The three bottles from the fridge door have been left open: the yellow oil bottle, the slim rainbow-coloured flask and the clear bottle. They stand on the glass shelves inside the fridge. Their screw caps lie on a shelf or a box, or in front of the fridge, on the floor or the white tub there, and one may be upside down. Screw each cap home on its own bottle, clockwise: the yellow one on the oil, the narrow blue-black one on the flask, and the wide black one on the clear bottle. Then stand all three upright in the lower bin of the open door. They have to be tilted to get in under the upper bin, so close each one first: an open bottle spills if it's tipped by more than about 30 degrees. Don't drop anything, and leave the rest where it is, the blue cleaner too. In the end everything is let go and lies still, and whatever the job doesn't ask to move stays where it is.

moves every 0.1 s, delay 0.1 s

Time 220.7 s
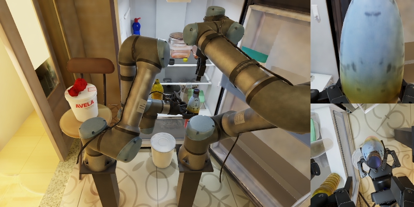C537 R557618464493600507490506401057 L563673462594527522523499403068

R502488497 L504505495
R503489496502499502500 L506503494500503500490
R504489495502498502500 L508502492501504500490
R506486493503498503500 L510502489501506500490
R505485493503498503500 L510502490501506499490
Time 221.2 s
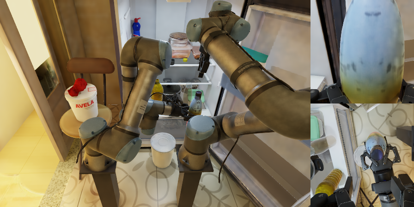C537 R558612462490599511492510401057 L566675459595527517517499402068

R505485493503498503500 L509502489501506500490
R505486494503498503500 L509502490501505500490
R505491494502498502500 L509497490503505499490
R504495494 L510491492504505497490
R503498494501498501500 L510488492505506497490
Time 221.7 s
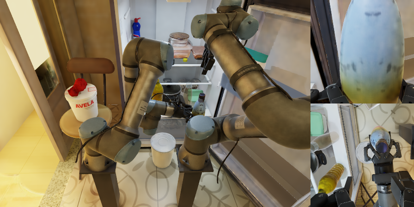C537 R560608460486598514494513401057 L570674455596525509509503400068

R504498494 L510489492505505498490
R504499495501498502500 L510488492506505498490
R503499495 L510490493505505498490
R503500495500498502500 L509489493505505497490
R503500495 L509489493505505497490
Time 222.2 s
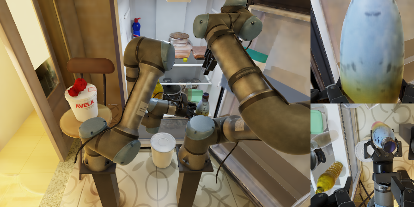C537 R562607457483598514496514401057 L574669451598521503501510401068

R504501496500498501500 L509487492506505497490
R503501496500498501500 L509487492506505497490
R503501495 L509487492505505497490
R503501496500498501500 L508489493505504497490
R503499495500498501500 L509490493505504498490
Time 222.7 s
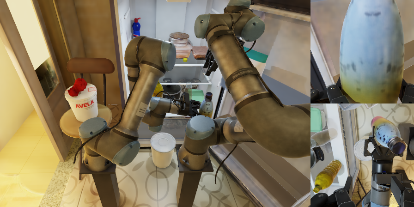C537 R563607456481597514499514401057 L578664448599516498494519402068

R504498495501498502500 L509491491505505498490
R504496494502498502500 L510490490506506497490
R505496494502498501500 L510490490506506497490
R504496495502498501500 L510491491506505497490
R504496495 L511492491505505498490
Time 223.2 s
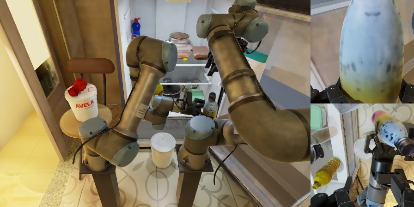C537 R565605453479596516502516401057 L582660444599513491488528405068

R504496494502499502500 L512492491505505497490
R505495494502499501500 L513492491506506497490
R505495493503498501500 L513493491506506497490
R505496494503498501500 L513494491506506498490
R503497495 L508497494503504499490
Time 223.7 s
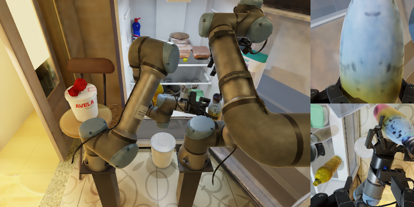C537 R567603451477595519504520402057 L587656440598510483481537409068

R503498496 L509497495503504498490
R503499496501499501500 L510496494504504497490
R504498494502498501500 L515496493506505497490
R504498494502498501500 L514496492506505497490
R504498494502499501500 L515497492506506497490
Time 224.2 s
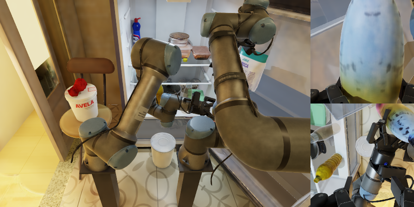C537 R569602449475595521506523403057 L592654437597508477476544414068

R504499495 L511498494504504498490
R504498495502499501500 L511500494503504499490
R504498495 L511502493503504499490
R504498494502498500500 L515501491504505498490
R504498494502499500500 L515503491504505498490
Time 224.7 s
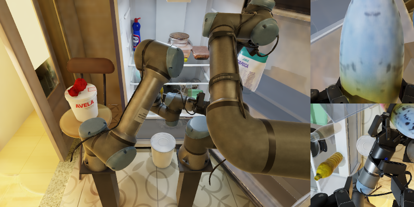C537 R571602446474594522507525403057 L598654433595506471472551419068

R504498494503499501500 L515502492503505498490
R505498494503499501500 L514503492504505498490
R504499495 L512502493503505499490
R503499495502499500500 L512504492503504499490
R503499495 L512504491501504499490
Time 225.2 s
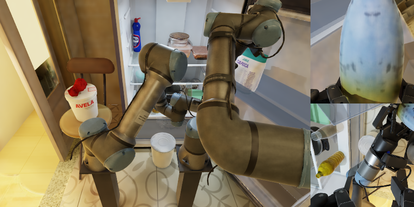C537 R572601444473593526508529405057 L604654430593506464467556424068

R504498494502499500500 L513505489502504499490
R504499494502499500500 L513505490501504500490
R504498494503499500500 L513506490502504500490
R504498494 L513506490501504500490
R504498495502499500500 L513505490502504499490
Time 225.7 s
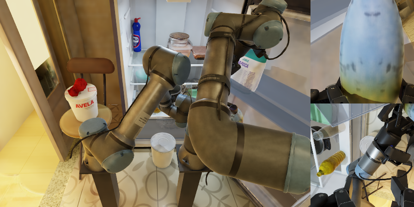C537 R574600442472592529509532406057 L609656425591506458463559428068

R504499495502499500500 L513505489502504499490
R504498495 L512506489501504500490
R504499495502500500500 L511508489500504501490
R503499496502499500500 L510509489499503501490
R503499496 L510509489500503501490
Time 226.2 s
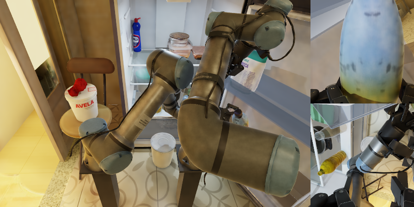C537 R576599439472591531510535407057 L615659421588506453459560431068

R503499496502499500500 L510509489500503501490
R503499496 L511509490500503502490
R503499496502500500500 L511509489499503501490
R503499496502500500500 L511509489499503501490
R503499496503499499500 L511510490498503502490
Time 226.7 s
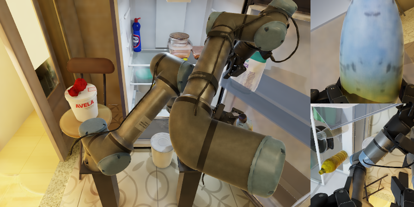C537 R577598438472590534511538408057 L619662416586507449455559433068

R502499496 L510510490497502504490
R502499496 L511510491497502505490
R502499496502500500500 L511510492497502504490
R503499497 L512511492497502504490
R503499497502499499500 L511511491496502504490
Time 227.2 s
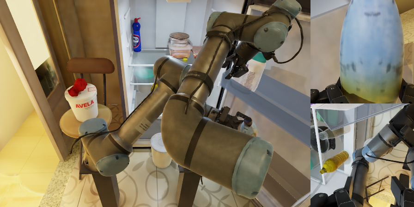C537 R578598436472589537512541410057 L624666412583509446450553432068

R503499497 L511511491496502505490
R502499497 L508508494497501503490
R502499497502500500500 L509507495496501504490
R502499497 L511507496495500506490
R502499497502500499500 L514509495493500508490
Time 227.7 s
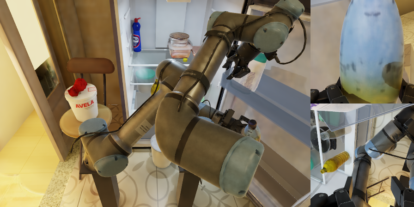C537 R579597435473588538514543411057 L628670409582512443445546430068

R502500497501499499500 L514510495493500509490
R502500498 L511507496494501506490
R502500497502499499500 L511507497494500507490
R502499497 L511507497493500508490
R502499497 L514509496493499510490
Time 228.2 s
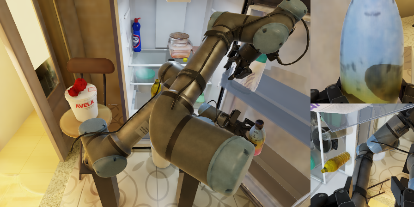C537 R580597433474588540515545412057 L633673407580515442440532426068

R502500498501500500500 L513508497493500508490
R501500498 L511509497494499508490
R501499498501500499500 L510508498494499507490
R501500498 L509508497495499507490
R501500498 L509505498496499506490
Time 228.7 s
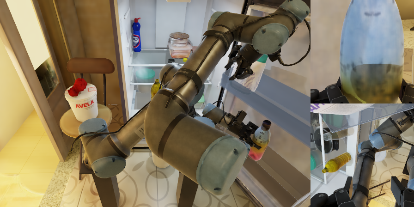C537 R581597432475588541516546412057 L638676406579519441438517423068

R501500499501500500500 L507507498496499506490
R501500499 L506506499496499505490
L505503499497500503490
R501500499 L504505499498500504490
R501500499501499500500 L504505499498500504490
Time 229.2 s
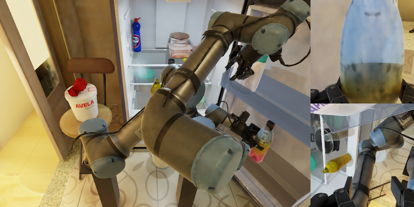C537 R581596432475587542516546413057 L641678405578521441438509422068

L504504499498499504490
L504502499498499503490
L504504498498499503490
L504503499498500502490
R500500499 L503504499498500502490
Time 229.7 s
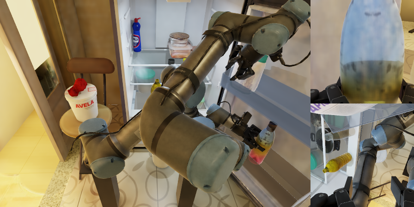C537 R581596432475587543517547413057 L642680405577523441438504421068

L503504499498500502490
R500500499 L502503499
L503503499499499502490
L502503500499499502490
R501499500501500499500 L502504499499499503490
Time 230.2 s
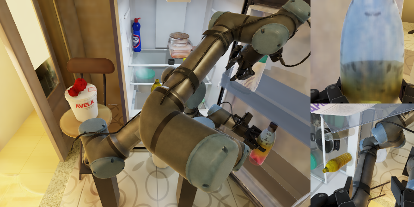C537 R581596431475587542517547413057 L643681405577524441439501421068

R501499499 L502503499
L502503499499500502490
L503501499499500502490
L502502499
L503502499498500502490
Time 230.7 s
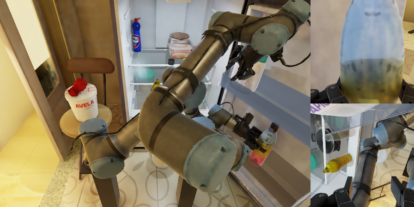C537 R582596431475587543517548414057 L644682404576526441439498421068

L502501500
L502501500
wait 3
L500502499
L500503499
L500503499
